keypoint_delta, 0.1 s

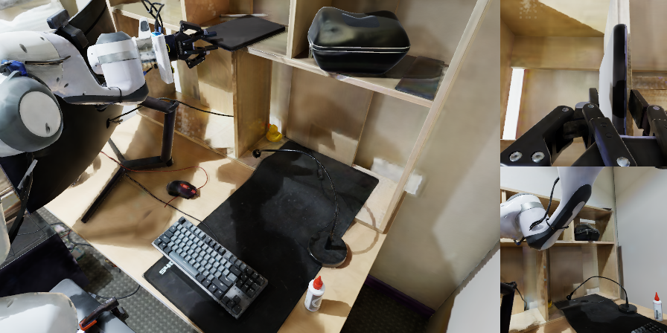R -111 386 980, 94 -4 33, 3 100 3, 36. Camera 886, 0 68 74, 100 0 0

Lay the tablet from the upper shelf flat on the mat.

R509502505502504503499513500
